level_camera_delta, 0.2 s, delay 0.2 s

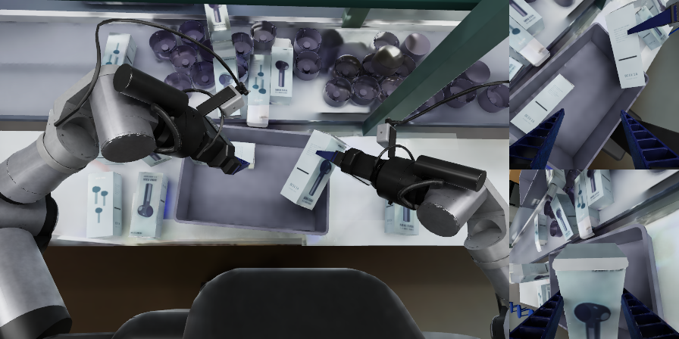R 197 678 207, -53 66 53, 72 69 -13, 68. L -20 601 195, 56 82 10, 56 -29 -78, 75. Camera 884, 3 97 25, 100 -3 0

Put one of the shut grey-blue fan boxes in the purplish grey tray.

R438496503511511518496 L500501499500500500501
